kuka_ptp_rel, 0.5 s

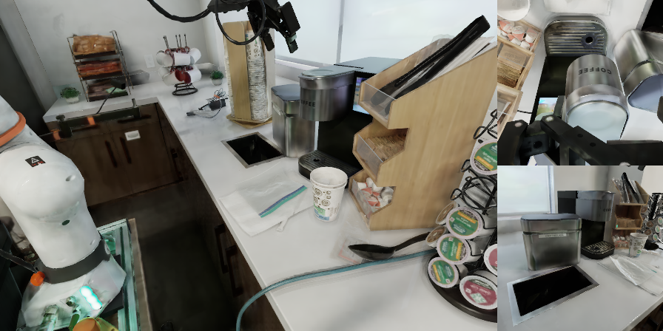R joints 27 -18 -18 -116 -9 124 5, 573 51 400, 42 4 -91, -10 100 0, 88. Camera 201 -553 482, 33 80 -49, 90 -43 -8

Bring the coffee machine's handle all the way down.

PTP_REL {A1 -0.12, A2 0.07, A3 0.19, A4 0.01, A5 -0.25, A6 0.05, A7 0.26}
